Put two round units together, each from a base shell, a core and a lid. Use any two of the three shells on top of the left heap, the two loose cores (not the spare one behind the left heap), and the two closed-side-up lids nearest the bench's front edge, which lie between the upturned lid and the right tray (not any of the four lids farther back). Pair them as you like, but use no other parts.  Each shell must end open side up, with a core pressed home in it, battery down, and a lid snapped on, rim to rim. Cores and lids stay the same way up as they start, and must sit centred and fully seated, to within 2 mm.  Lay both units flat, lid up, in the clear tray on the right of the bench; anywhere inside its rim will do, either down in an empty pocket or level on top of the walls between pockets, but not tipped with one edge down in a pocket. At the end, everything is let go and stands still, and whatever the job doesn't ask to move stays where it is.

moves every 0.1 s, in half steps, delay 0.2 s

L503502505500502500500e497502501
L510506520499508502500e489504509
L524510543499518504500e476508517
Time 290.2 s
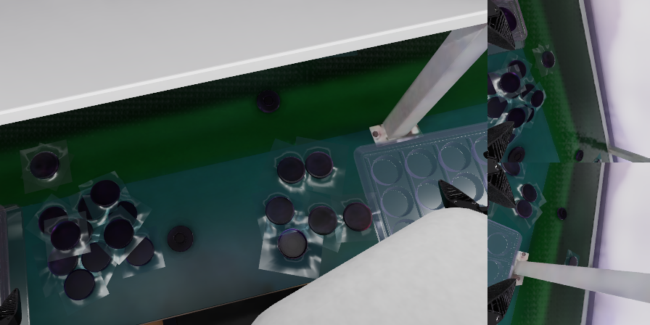C572 R593659301459557571587501550092e618619171 L408661255515558580599498484092e465641157

L540514565500526506500e464512526
L552520580499534510500e456512534
L567526588496542513500e444512543
L579530590493548517500e438510550
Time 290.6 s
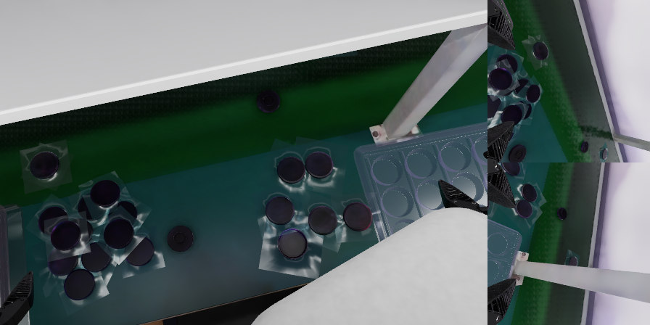C572 R593659301459557571587501550092e618619171 L414664266524560576595503468092e459643162

L589536585491552520500e434506555
L592542575488556525500e434502557
L592552561485558529500e433496561
L587558544483558533500e433490559
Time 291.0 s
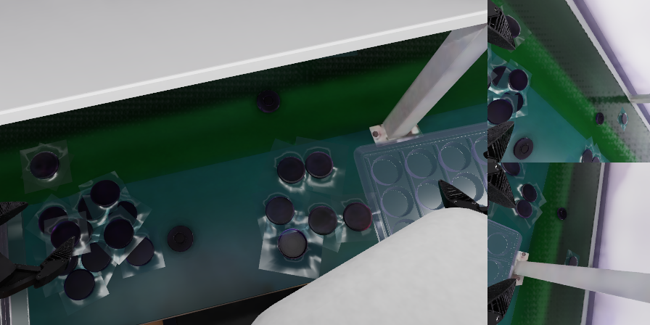C572 R593659301459557571587501550092e618619171 L430671283538570560576514436092e447644171

L572568523480558538500e436484555
L557572505479558540500e439480554
L537574489477554541500e443476549
L517574474476548543500e449472543
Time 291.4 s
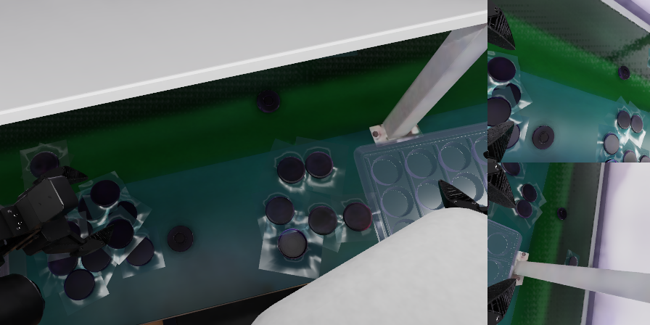C572 R593659301459557571587501550092e618619171 L444684289536587534539519410092e434641182

L498568466477544541500e453472536
L485560462478540537500e459472531
L474550462481534534500e465474525
L471540466483526528500e473478519
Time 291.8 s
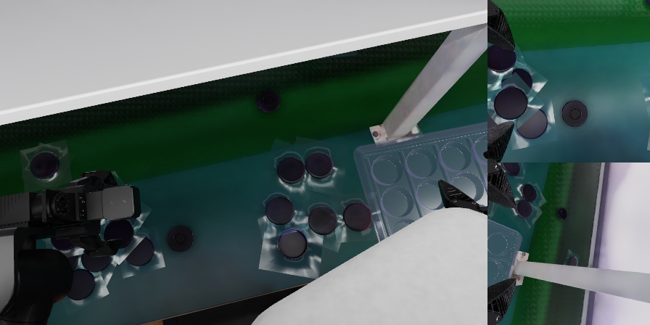C572 R593659301459557571587501550092e618619171 L444698283515598510504510401092e425636190

L476528471487518521500e481482513
L484516484492512512500e487490507
L494506492496506505500e495496503
L496502499
